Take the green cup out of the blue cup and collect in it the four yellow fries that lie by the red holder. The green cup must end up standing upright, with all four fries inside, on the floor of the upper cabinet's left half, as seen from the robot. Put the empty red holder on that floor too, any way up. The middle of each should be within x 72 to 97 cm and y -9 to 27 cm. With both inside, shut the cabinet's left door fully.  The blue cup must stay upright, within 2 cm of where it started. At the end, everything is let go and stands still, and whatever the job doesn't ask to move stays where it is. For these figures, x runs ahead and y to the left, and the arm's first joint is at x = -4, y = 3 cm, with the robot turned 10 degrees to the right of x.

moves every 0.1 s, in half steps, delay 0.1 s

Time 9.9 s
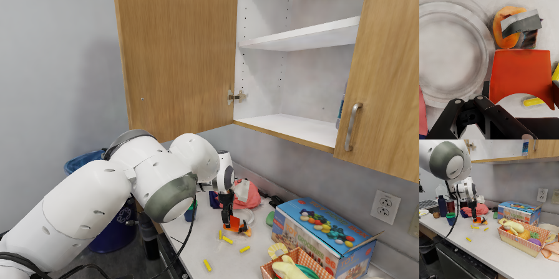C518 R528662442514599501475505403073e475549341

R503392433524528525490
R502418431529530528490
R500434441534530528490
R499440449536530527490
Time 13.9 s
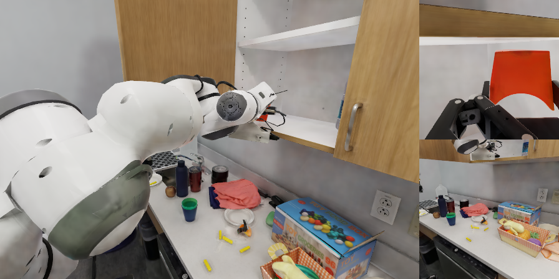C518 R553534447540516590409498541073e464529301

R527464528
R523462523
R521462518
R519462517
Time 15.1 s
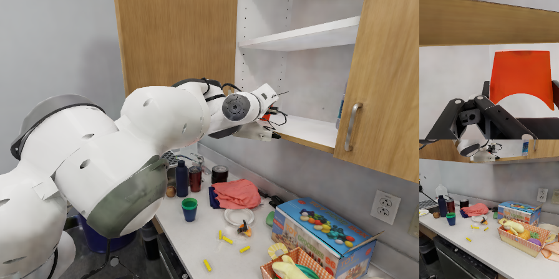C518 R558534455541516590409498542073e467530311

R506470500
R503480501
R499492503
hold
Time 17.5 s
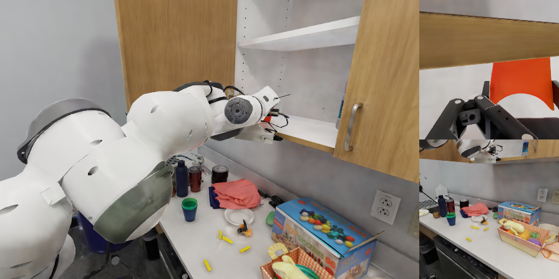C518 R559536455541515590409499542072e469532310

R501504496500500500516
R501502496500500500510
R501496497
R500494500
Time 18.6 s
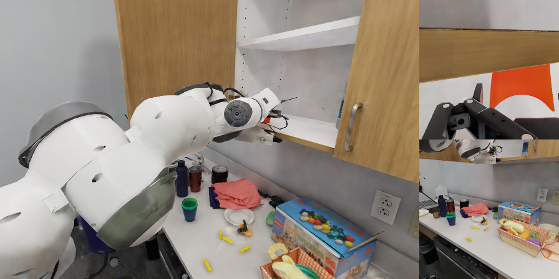C518 R558537455541514590409499541089e470533308

R470486430
R460490414
R456496408
R461504427
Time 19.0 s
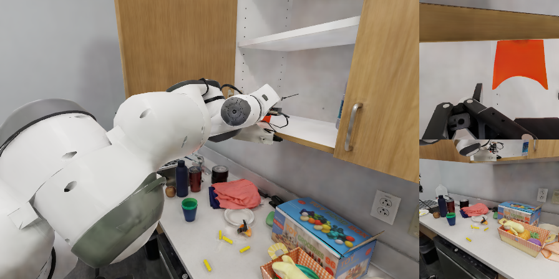C518 R555533446541513590409499541089e467531300

R459512430496498501500
R455518429495496504500
R450518420495492504500
R459514434496492506500
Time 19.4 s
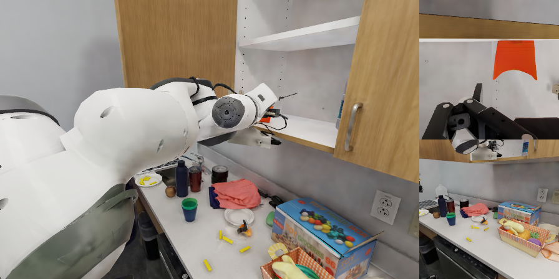C518 R550534434541515590409500541089e462530289

R460536444490482508500
R461558457486474509500
R461566463484470510500
R465576474483466511500
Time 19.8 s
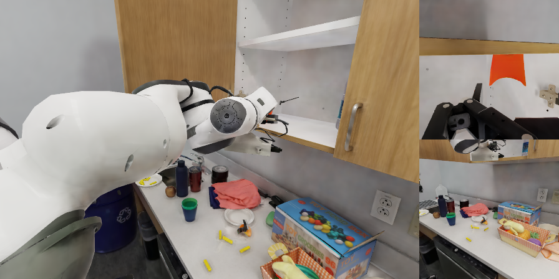C518 R546540426535521592406501535089e458530279

R469582486481462511500
R476572494482466509500
R483578500482464509500
R488578502481464507500
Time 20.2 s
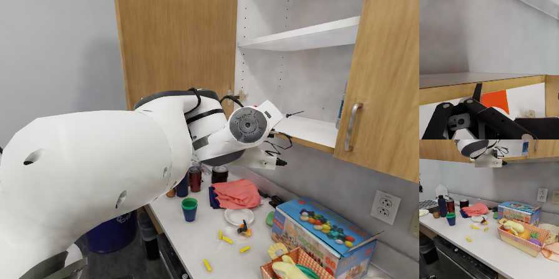C518 R541551423520531593402499521089e458533274

R494566507483466506500
R495566510483466506490
R492568514483464506490
R490564514483466506492
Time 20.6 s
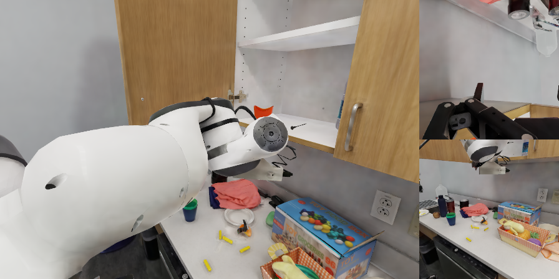C518 R539564422504541591400496506087e461535274

R487568517483466506493
R484572521483466506492
R480576522483466506494
R488552519489474504500
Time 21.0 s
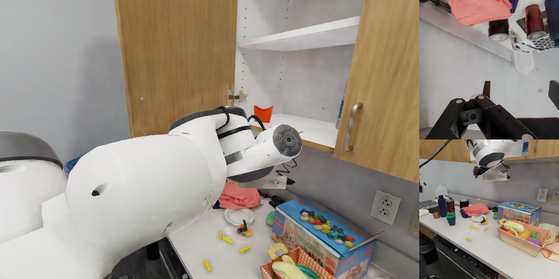C518 R535579423487550585401492489071e466538278

R483552523491476503492
R477554525489474504492
R470566528487472505494
R476554528491476505500
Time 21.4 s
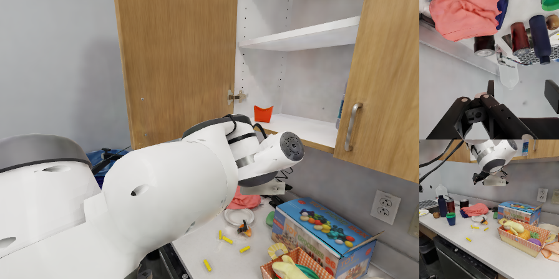C518 R532588425478555581402490480062e470540282

R472554534493478505492
R468556535493480505492
R461564538492478503492
R467550533494482502500
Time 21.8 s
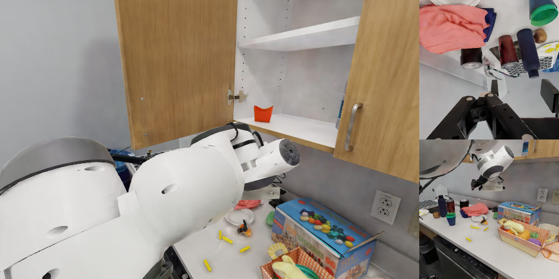C518 R526599430469559575405486471054e475542288

R464550536495482504493
R461550540495484504493
R454556544495484504493
R461546540496486501500
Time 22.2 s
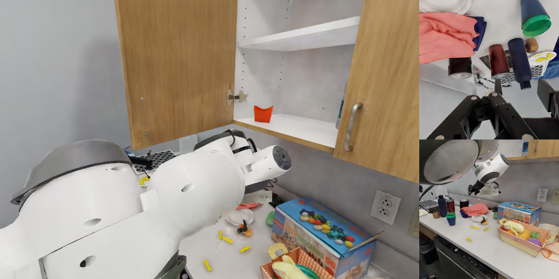C518 R521607434464561571407485466047e477544292

R459548545498488501495
R458548549500490500495
R454556555500490500494
R460548549502492499500
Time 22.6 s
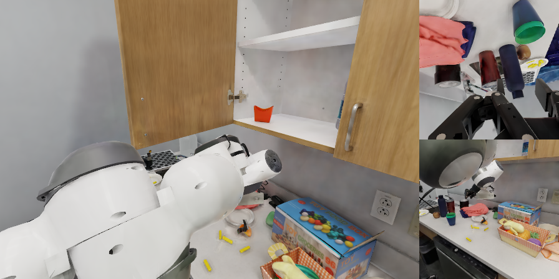C518 R514614439459562567410482461042e480546297

R455552551502494499500
R453554551502494499500
R447560553499494498500
R455550546499494498500
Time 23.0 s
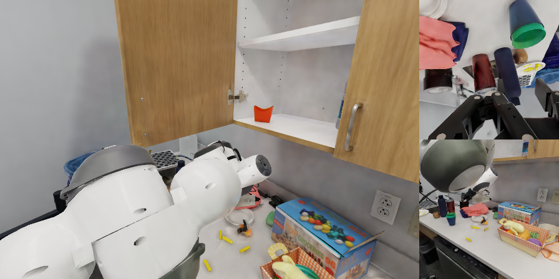C518 R506622446456562565411482458042e483549302

R452552549499494498495
R450554550499494498495
R447558553499494498500
R455552546
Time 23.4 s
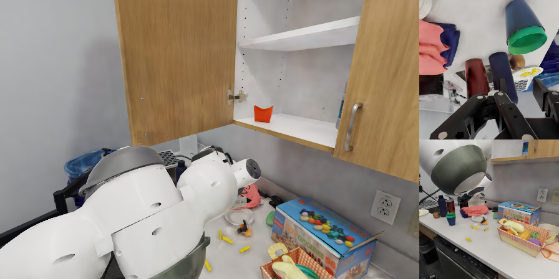C518 R499629452455563563412482455037e484552308

R458548543500494500500
R464542536
R472536534
R478532532502496499500
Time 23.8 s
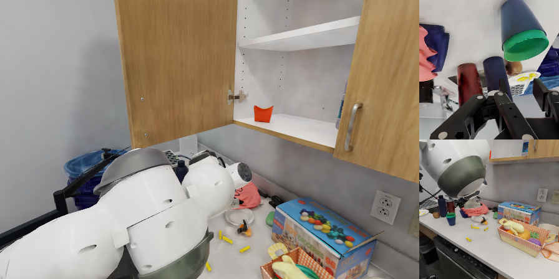C518 R492636458453563562414481453037e486554313

R481528528
R484524527
R488522526
R490520525
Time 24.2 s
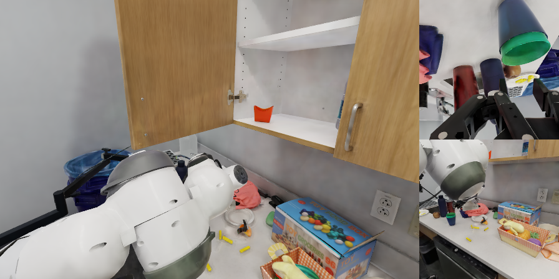C518 R489639460452563561414481452037e486556315

R489518523499498498500
R489518523
R493516522
R499512520
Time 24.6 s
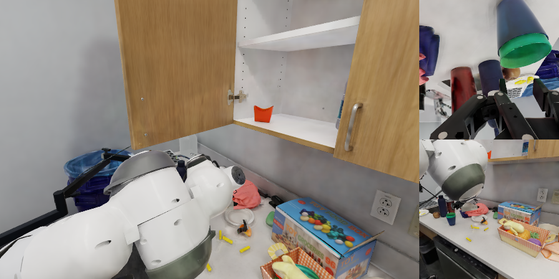C518 R487641461452563561415481452037e487557317

R502510516
R504508516
R503508514
R503508514
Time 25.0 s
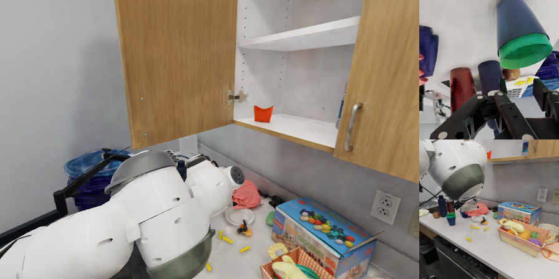C518 R486641462452563561415482451037e487557318

R501506515
R502504510
R500502506
hold
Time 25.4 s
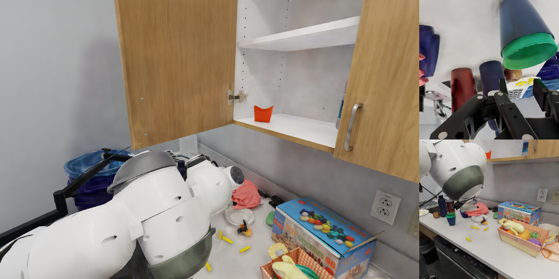C518 R486642464452563561415482451037e487558320

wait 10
R498514507
R496528518
R493542526
R490550536
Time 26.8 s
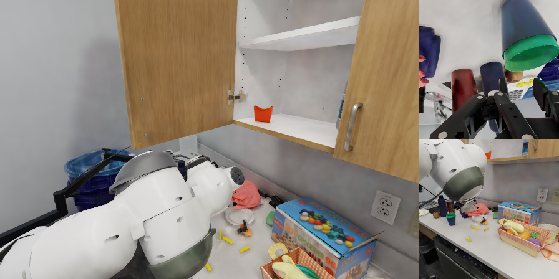C518 R487644464452564560415482451037e487559321

R488546538
R490542538
R495532532
R499524526
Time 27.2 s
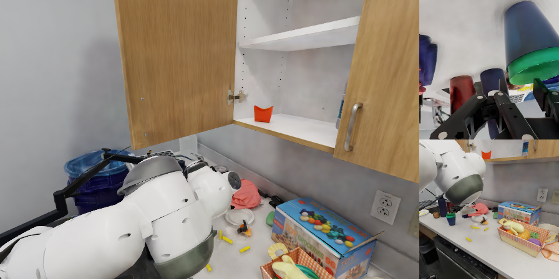C518 R484651468452564560415482451037e488562324

R502514518
R503508514
R504504511
R503504509
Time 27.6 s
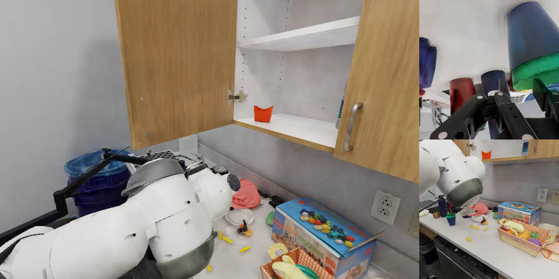C518 R484653469452563560415482451037e488564326

R502504510
R502504510
R501504508500500500464
R501502508500500500464
R501502504500500500466
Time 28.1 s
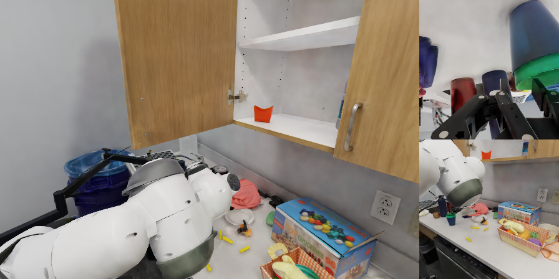C518 R484653470452563561415482451029e488565327

R501500502500500500477
R502500499500500500488
hold
hold
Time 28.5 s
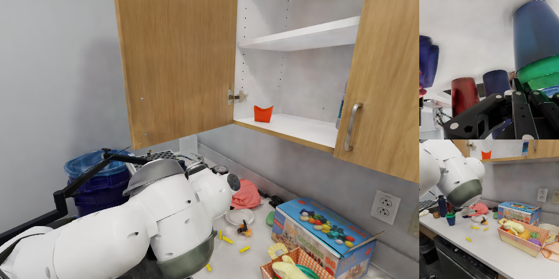C518 R484653471452563561415482451004e488565328

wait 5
R499478498
R499458498
R499422498
R498390494
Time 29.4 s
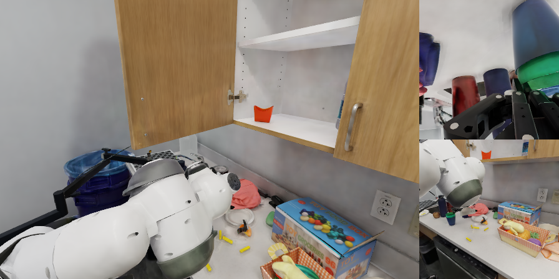C518 R485652471452563561415482451004e488565327

R496372484
R497366474492498503497
R505400443492498503497
R514438416491498503497
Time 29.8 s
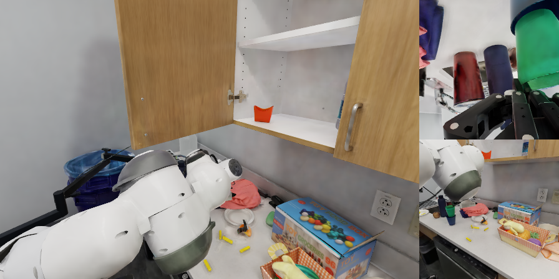C518 R486634473453562563414485450004e486559324

R518470398491498503497
R518492387493498505497
R516498386496498506497
R512498387496496506497
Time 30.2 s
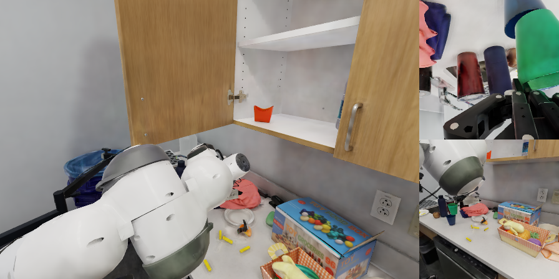C518 R493629461453563562414484451004e485553315

R510496388497496503497
R509492390497494503497
R509492390497494503497
R509496392497496503497
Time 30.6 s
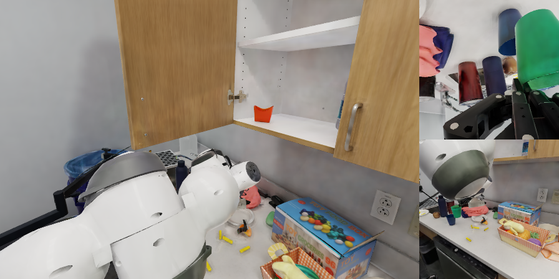C518 R498631449453563561415484451004e485553305

R510502394
R509506397
R503530414497494503497
R496550431497494503497
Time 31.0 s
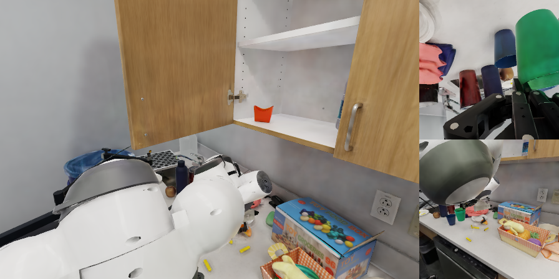C518 R503632435452563561415483451004e483552295

R490564450498494501497
R485552469
R483546483
R485542495
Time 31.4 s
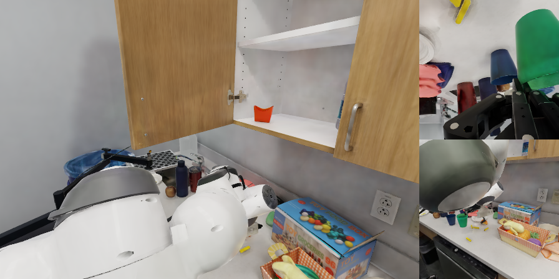C518 R505641425451564559416482449004e483553291

R487542500
R489540504
R491534503
R491526503
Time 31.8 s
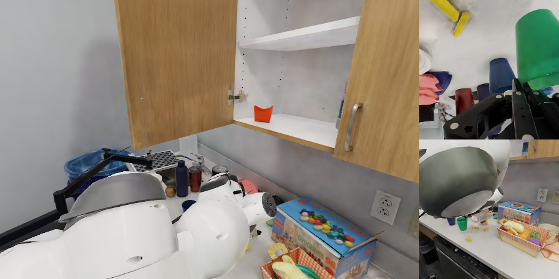C518 R504647425450564559416482449004e484555292

R492522503
R495520504
R495520504
R495520504
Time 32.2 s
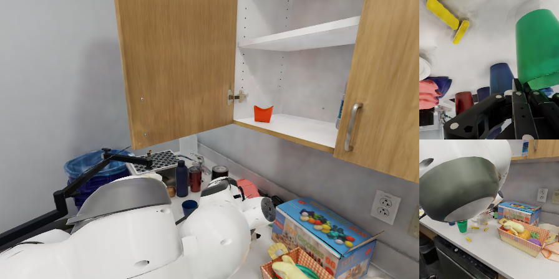C518 R504651424450563559416482449004e485557292

R495514504
R495508504
R497502503
R497500503
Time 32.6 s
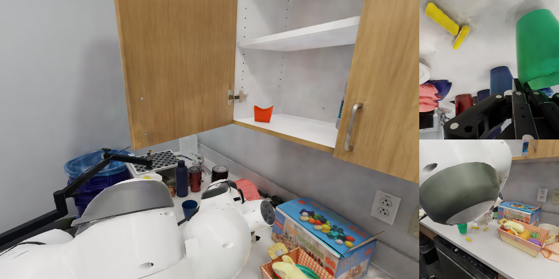C518 R503653425450563559416482449004e486558292

R497500503
R496500501
hold
hold
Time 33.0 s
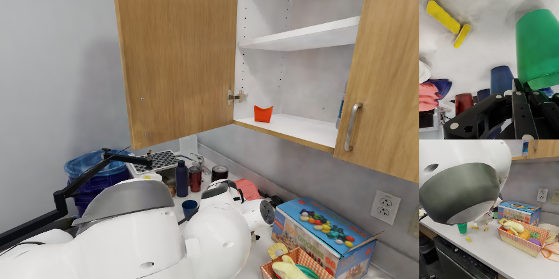C518 R503653425450563559416483448004e486558293

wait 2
R497510499
R499520498
R499524498
R500524500
R499516503
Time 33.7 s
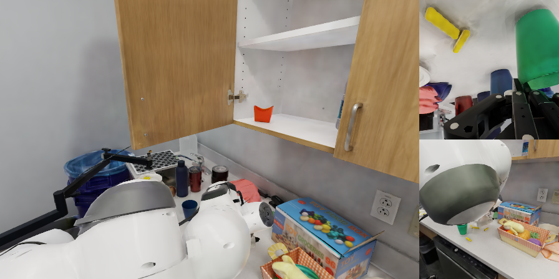C518 R503655425450564559416482448004e486559293

R499508504
R501502504
R501500504
hold
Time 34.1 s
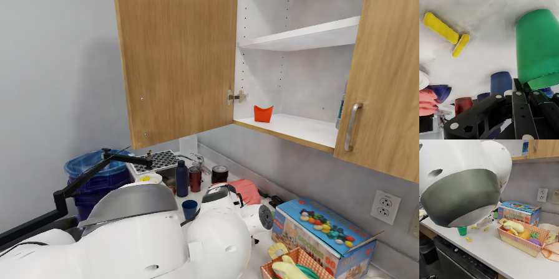C518 R503657425450563559416482448004e487560293

hold
R503500503500500500527
R503500501500500500527
R503500501501500502525
R503500501501500502515
